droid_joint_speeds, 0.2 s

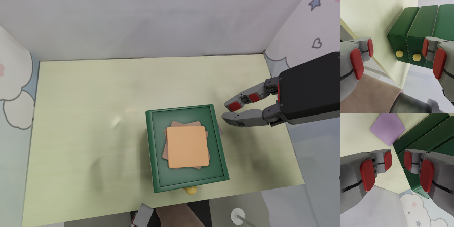R joints -52 99 -111 106 42 -122 -3, 398 -144 173, 2 53 -85, -82 50 29, 33. L joints -94 -93 -74 -92 27 147 121, 139 136 91, 75 -50 -44, 36 -24 90, 106. Camera 285 102 629, 26 -14 -95, -11 -99 12

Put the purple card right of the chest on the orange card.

[-0.28, 0.02, 0.39, -0.31, -0.20, 0.28, 0.55, 0.62, 0.00, 0.00, 0.00, 0.00, 0.00, 0.00, 0.00, 0.00]
